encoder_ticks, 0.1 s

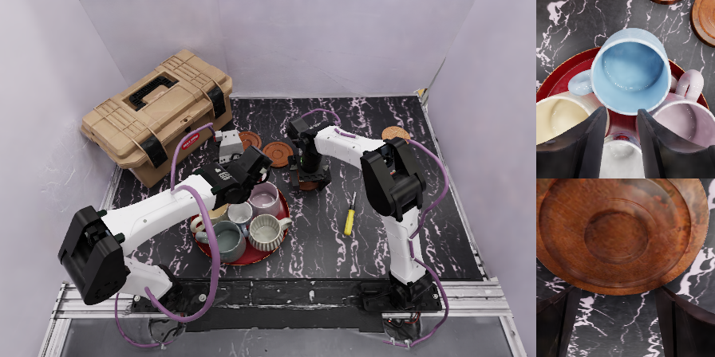R joints 32 125 93 -53 3 25, 337 -89 16, 10 0 -100, 12 -99 1, 68. L joints -46 83 61 -38 -42 -49, 290 134 150, 73 20 -65, 26 -97 0, 28. Camera -126 22 852, 51 2 -86, 0 -100 -3
2413,3476,3103,1450,2079,2332,68,1521,2995,2739,1619,1572,1488,28

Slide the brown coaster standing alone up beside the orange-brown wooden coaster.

2398,3517,3176,1408,2062,2297,68,1521,2995,2739,1619,1572,1488,27
